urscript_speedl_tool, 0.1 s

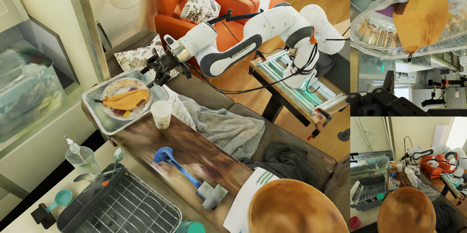R -130 732 733, -79 52 -31, 37 1 -93, 88. Camera 1466, 0 80 59, 100 0 0

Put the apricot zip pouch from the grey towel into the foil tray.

speedl(in_tool([-0.035, -0.002, -0.154, 0.03, -0.02, 0.02]), a=5)
rq_move(1)
